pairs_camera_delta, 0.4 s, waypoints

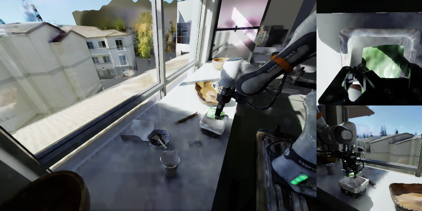R 383 64 737, 6 83 56, -58 49 -65, 67. Camera 615, -6 -83 -56

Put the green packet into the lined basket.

position x=+5 y=+34 z=+27 rotation rx=-0.3 ry=-0.2 rz=+0.2 grip=-40
